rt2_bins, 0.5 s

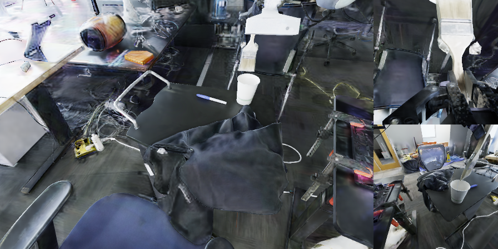R 545 -167 290, 23 -62 -75, 94 35 1, 18. Camera 425 591 547, 33 -64 -69, -90 -44 -2

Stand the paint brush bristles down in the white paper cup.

0 123 126 126 123 126 129 254
